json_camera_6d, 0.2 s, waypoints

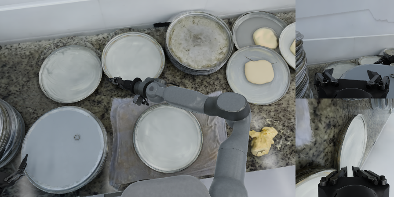R -199 -93 1280, -78 -21 58, -51 -30 -80, 15. L -493 201 940, 23 -82 53, 97 23 -7, 89. Camera 1284, 0 -33 -95
{"right": {"position": [-0.199, -0.093, 1.280], "rotation": [-0.347, 0.929, -0.127, -0.515, -0.301, -0.803], "gripper": 0.015}, "left": {"position": [-0.493, 0.201, 0.940], "rotation": [0.064, -0.530, -0.845, 0.972, 0.227, -0.068], "gripper": 0.089}}

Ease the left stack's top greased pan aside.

{"right": {"position": [-0.235, -0.077, 1.283], "rotation": [-0.432, 0.866, -0.252, -0.458, -0.452, -0.766], "gripper": 0.016}, "left": {"position": [-0.493, 0.201, 0.941], "rotation": [0.064, -0.530, -0.845, 0.972, 0.227, -0.068], "gripper": 0.089}}
